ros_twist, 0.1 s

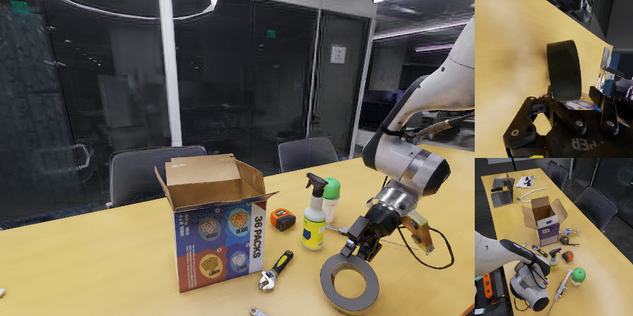R 411 10 93, -8 79 -61, -5 61 79, 74. Camera 84 459 529, 87 -38 -31, -40 -92 -1

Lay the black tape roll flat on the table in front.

twist: {linear: {x: 0.004, y: -0.050, z: -0.104}, angular: {x: -0.04, y: -0.01, z: -0.01}}
gripper: {position: 0.088}
